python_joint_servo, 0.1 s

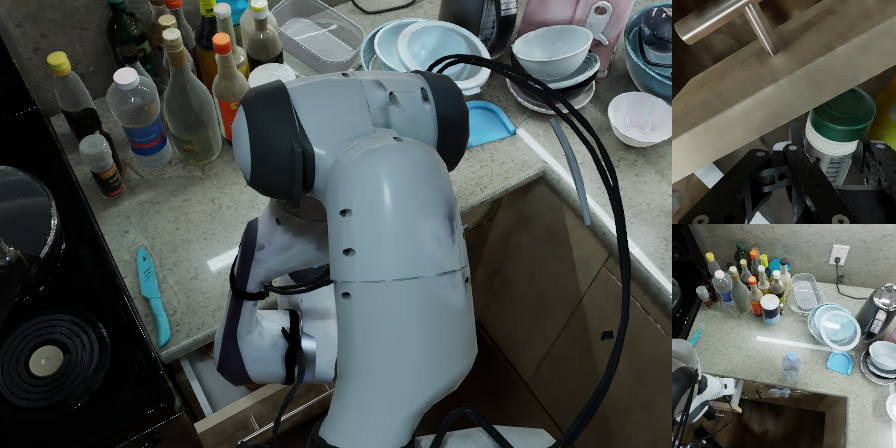R joints 8 53 11 -143 12 205 2, 369 139 -88, 11 10 -99, -4 99 9, 38. Camera -118 73 1030, 55 0 -83, 1 -100 0
arm.servo_j([0.144, 0.931, 0.194, -2.496, 0.216, 3.570, 0.032])
arm.gripper.move(0.038)

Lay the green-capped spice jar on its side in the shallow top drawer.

arm.servo_j([0.124, 0.937, 0.205, -2.499, 0.198, 3.583, 0.025])
arm.gripper.move(0.051)
